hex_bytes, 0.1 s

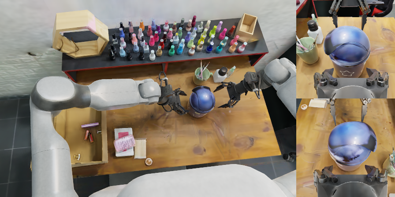R 340 939 331, -50 86 -8, -15 0 99, 84. L 195 944 313, 70 71 10, 14 0 -99, 85. Camera 1070, 0 94 34, 100 0 0

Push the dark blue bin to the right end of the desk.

7FD7FC7DB7ED80C8030007FD7FC7DB800800800000
